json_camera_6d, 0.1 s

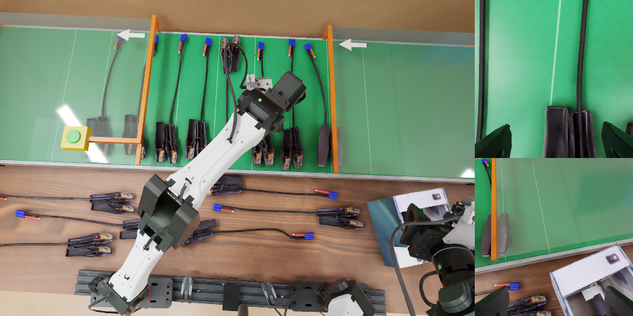R 364 107 575, 17 -56 81, 97 23 -4, 66. L 52 -101 796, -4 -11 99, 100 -7 3, 64. Camera 858, 2 -25 -97
{"right": {"position": [0.364, 0.107, 0.575], "rotation": [0.163, -0.794, -0.586, 0.972, 0.233, -0.044], "gripper": 0.066}, "left": {"position": [0.052, -0.101, 0.796], "rotation": [-0.064, -0.991, -0.113, 0.997, -0.068, 0.029], "gripper": 0.064}}

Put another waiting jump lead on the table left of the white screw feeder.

{"right": {"position": [0.364, 0.107, 0.575], "rotation": [0.162, -0.793, -0.587, 0.972, 0.231, -0.045], "gripper": 0.067}, "left": {"position": [0.052, -0.088, 0.808], "rotation": [-0.055, -0.996, -0.072, 0.998, -0.058, 0.034], "gripper": 0.065}}
